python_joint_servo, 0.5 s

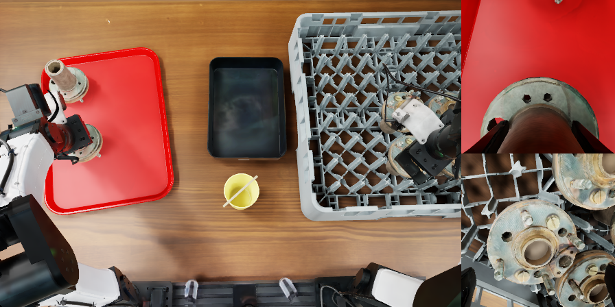R joints -22 83 68 -61 2 -63, 274 -363 168, 21 -10 -97, 63 -75 21, 95. L joints 23 97 59 -30 5 -3, 352 372 79, 38 6 -92, 38 -92 10, 46. Camera 42 30 909, 30 -1 -95, -3 -100 0
right.servo_j([-0.391, 1.444, 1.188, -1.071, 0.027, -1.100])
right.gripper.move(0.095)
left.servo_j([0.403, 1.700, 1.023, -0.523, 0.081, -0.054])
left.gripper.move(0.046)

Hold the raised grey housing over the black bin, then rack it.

right.servo_j([-0.371, 1.356, 1.192, -1.058, -0.036, -0.995])
left.servo_j([0.373, 1.561, 1.108, -0.572, 0.248, -0.120])
left.gripper.move(0.000)
